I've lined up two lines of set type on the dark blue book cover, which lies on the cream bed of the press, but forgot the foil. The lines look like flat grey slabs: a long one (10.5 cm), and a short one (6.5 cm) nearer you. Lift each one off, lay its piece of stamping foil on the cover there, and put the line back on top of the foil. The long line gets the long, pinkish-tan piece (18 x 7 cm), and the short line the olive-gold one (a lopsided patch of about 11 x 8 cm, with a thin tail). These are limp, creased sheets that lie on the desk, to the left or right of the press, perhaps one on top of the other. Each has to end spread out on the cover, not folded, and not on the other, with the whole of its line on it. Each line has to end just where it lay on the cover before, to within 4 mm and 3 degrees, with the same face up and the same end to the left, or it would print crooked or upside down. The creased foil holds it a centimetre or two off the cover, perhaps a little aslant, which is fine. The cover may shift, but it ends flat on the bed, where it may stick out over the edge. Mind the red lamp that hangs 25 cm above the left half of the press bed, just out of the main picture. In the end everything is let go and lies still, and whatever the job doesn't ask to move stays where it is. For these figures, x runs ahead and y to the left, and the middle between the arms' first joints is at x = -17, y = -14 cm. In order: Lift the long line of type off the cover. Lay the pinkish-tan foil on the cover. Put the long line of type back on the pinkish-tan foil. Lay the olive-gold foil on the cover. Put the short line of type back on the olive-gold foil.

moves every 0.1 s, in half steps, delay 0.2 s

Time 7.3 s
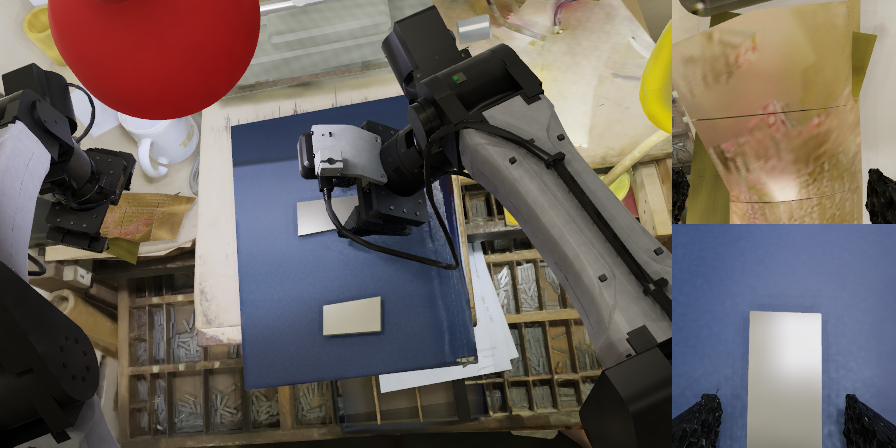C567 R476646309432573491491504599060 L394671322482598502522502598086

R498508498506500501500 L491510509506502501500
R500510496 L491512511506500501500
R502510496 L491508511506500503500
R502510496 L491510509
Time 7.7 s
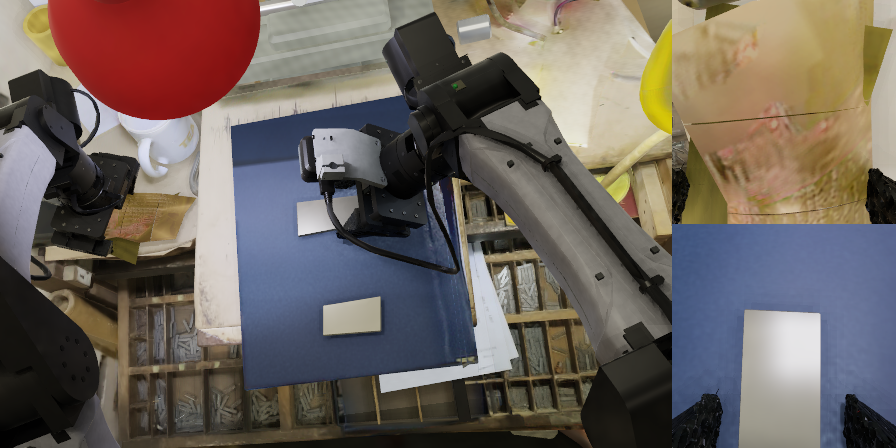C567 R476647310431572492490501599059 L394673322482598502522503598086

R503510494 L493506507
R503510494 L491500507
R503510494499502494495 L493500507504502502495
R505510493499502494495 L492500505502502502495
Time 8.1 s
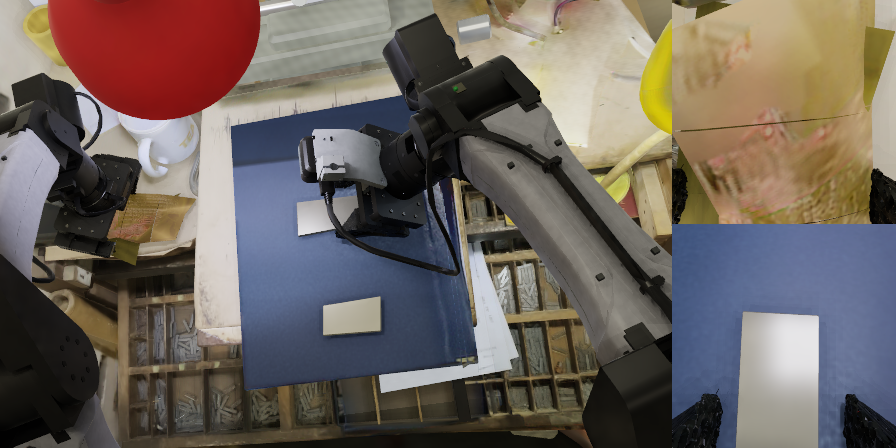C567 R475648310430571492490500599059 L394675322481598502522502598086

R505510493499502494492 L492498505502500502492
R506510495499502494492 L492498505502500502495
R506508497499502494492 L492498505502500502495
R504508502501502494492 L494498503502500500506
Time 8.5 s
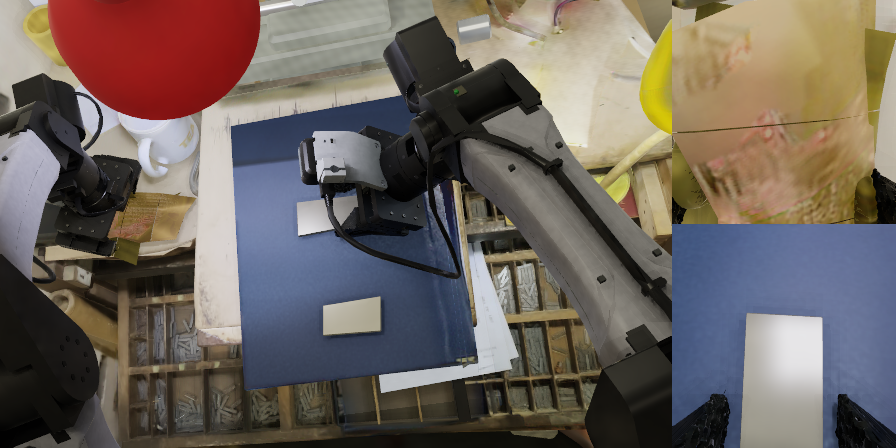C567 R475648309430571492490500599051 L394675322481598503522501598084

R504508502499502494492 L494498503
R504508502500500496492 L494498503
R504506502500500496492 L496498504
R504506504500500496492 L498498504
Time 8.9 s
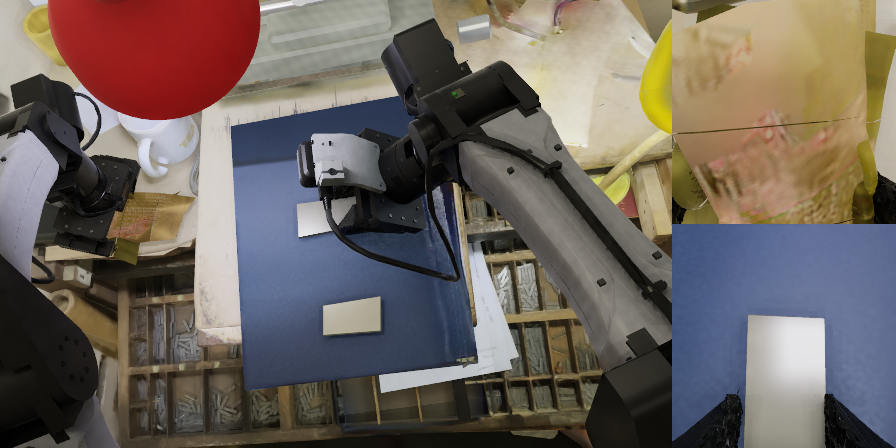C567 R475648309430571492490501599039 L393675322481598503521501598084

R504506504502500498492 L500498504
R505506506502500498495 L500498504
R505506506502500498495 L500498504
R504506504500500498506 L500498504
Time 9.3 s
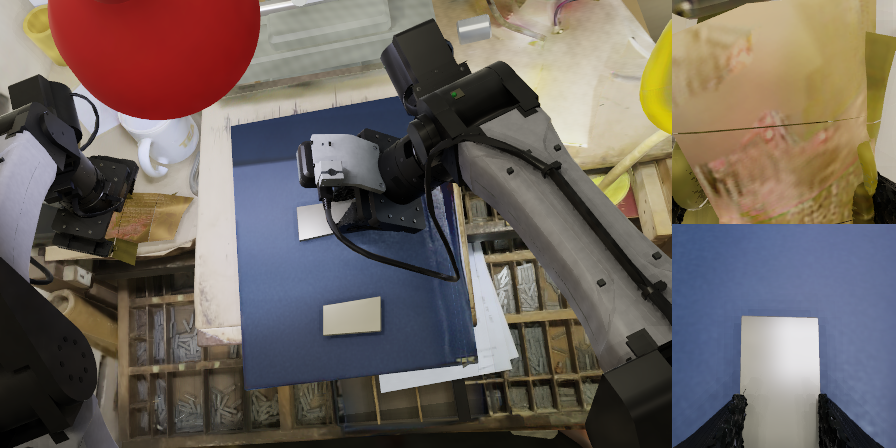C567 R475648309430571492490501599035 L393675322481598503521501598084

R503506506 L500498504
R503498506 L502494504
R503490506 L502490504
R502474504 L502478502
R502458502 L502468502
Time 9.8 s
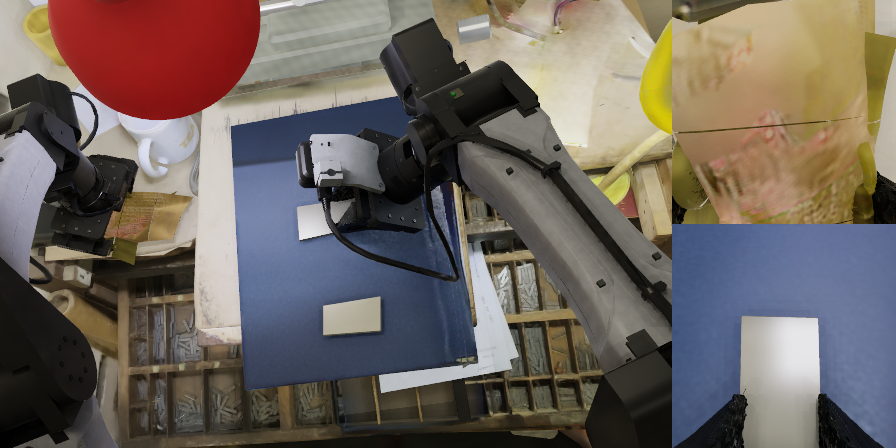C567 R475647309431572493490500599035 L393675322481598503522501598084

R500456498 L504460498
R495456492497498508500 L507460489
R491458487495498511500 L510462483494500497500
R489462487495496513500 L510472481494500497500
